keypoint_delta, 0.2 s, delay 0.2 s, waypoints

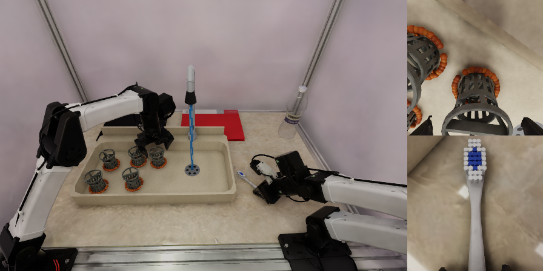R 222 624 413, -40 80 45, 75 0 66, 37. L -171 557 534, 1 100 1, 82 -2 57, 78. Camera 638, 2 66 75, 100 -2 0

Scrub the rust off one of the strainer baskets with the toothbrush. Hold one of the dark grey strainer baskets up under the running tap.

R500500500526498526470498477 L500500500466501476534499523
